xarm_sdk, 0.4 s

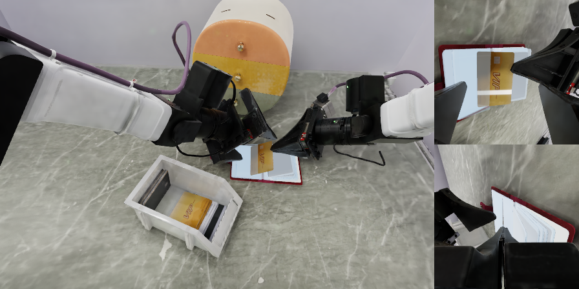R 396 -164 38, 41 75 -51, -6 -54 -84, 0. L 383 -107 57, 49 -64 -59, -1 -68 73, 91. Camera -14 -20 501, 66 -1 -75, 1 -100 3
right.set_servo_cartesian([396.5, -164.5, 38.4, -121.3, -10.0, -22.6])
right.set_gripper_position(1)
left.set_servo_cartesian([383.0, -107.3, 56.5, 129.0, -19.6, 21.9])
left.set_gripper_position(843)

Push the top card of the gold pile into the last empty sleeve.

right.set_servo_cartesian([396.6, -154.2, 35.0, -115.5, -8.6, -23.4])
right.set_gripper_position(0)
left.set_servo_cartesian([382.3, -107.5, 54.9, 129.3, -19.3, 21.6])
left.set_gripper_position(848)
